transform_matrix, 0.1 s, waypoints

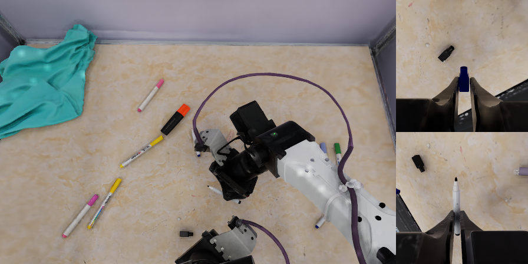R 266 -80 81, -18 53 -83, 81 -40 -43, 8. L 135 -9 71, 40 -11 -91, -70 -68 -23, 13. Camera 163 -17 747, 36 1 -93, 1 -100 -1
right matrix: 0.561 0.808 -0.181 0.266 0.746 -0.398 0.534 -0.080 0.360 -0.435 -0.826 0.081; gripper: 0.008
left matrix: 0.591 -0.701 0.398 0.135 -0.729 -0.676 -0.109 -0.009 0.345 -0.226 -0.911 0.071; gripper: 0.013

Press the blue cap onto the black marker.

right matrix: 0.558 0.809 -0.183 0.266 0.747 -0.395 0.534 -0.080 0.360 -0.435 -0.825 0.081; gripper: 0.000
left matrix: 0.215 -0.836 0.505 0.185 -0.905 -0.365 -0.220 -0.008 0.368 -0.410 -0.835 0.096; gripper: 0.000
